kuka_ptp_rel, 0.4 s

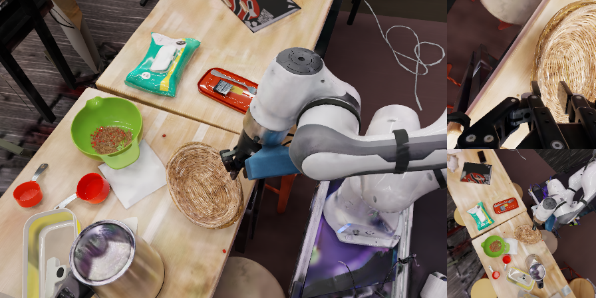R joints 0 -57 17 -166 25 122 55, 305 115 117, 20 15 -97, 80 55 25, 27. Camera 215 482 848, 17 -49 -86, -95 -33 -1

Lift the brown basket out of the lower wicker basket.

PTP_REL {A1 0.86, A2 2.01, A3 1.40, A4 -2.89, A5 1.90, A6 4.93, A7 -0.38}
GRIP(26.3)
